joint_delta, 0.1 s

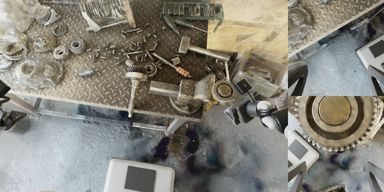R joints -63 76 -76 -97 54 28 -31, 421 -335 210, 31 32 -90, 66 -75 -4, 89. L joints -69 113 -85 -107 53 12 -41, 270 465 289, 44 -25 -86, -51 -86 -1, 88. Camera 124 -19 1000, 34 5 -94, 15 -99 0

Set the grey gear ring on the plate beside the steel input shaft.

R498492506503485492488501 L500500500500500500500502
